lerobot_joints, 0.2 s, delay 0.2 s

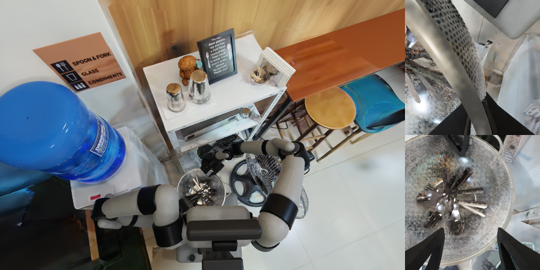R joints -74 26 -111 -88 24 -18 -38, 251 19 -410, -42 48 -77, 73 68 3, 55. L joints -23 67 -113 -114 -76 41 -16, 96 153 -546, 33 -22 -92, -50 78 -37, 11. Camera 36 56 680, 36 -2 -93, -3 -100 1
{"right_j1.pos": -74.3, "right_j2.pos": 26.0, "right_j3.pos": -111.1, "right_j4.pos": -88.2, "right_j5.pos": 23.7, "right_j6.pos": -18.5, "right_j7.pos": -37.6, "right_grip.pos": 61, "left_j1.pos": -23.1, "left_j2.pos": 66.8, "left_j3.pos": -112.5, "left_j4.pos": -113.7, "left_j5.pos": -76.0, "left_j6.pos": 41.4, "left_j7.pos": -16.2, "left_grip.pos": 13}

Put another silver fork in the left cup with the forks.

{"right_j1.pos": -71.4, "right_j2.pos": 25.6, "right_j3.pos": -114.0, "right_j4.pos": -104.5, "right_j5.pos": 35.5, "right_j6.pos": 9.8, "right_j7.pos": -17.4, "right_grip.pos": 62, "left_j1.pos": -21.8, "left_j2.pos": 67.4, "left_j3.pos": -112.2, "left_j4.pos": -114.4, "left_j5.pos": -75.3, "left_j6.pos": 43.8, "left_j7.pos": -15.2, "left_grip.pos": 0}
